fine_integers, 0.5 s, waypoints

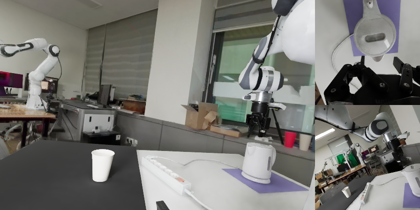R 566 -397 235, 2 0 -100, -99 12 -2, 71. Camera -153 379 357, 95 -30 -4, -29 -95 13
56616,-39683,23482,-20764,23374,-155,7099

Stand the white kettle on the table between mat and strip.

58854,-49364,23328,-23382,21000,207,7079
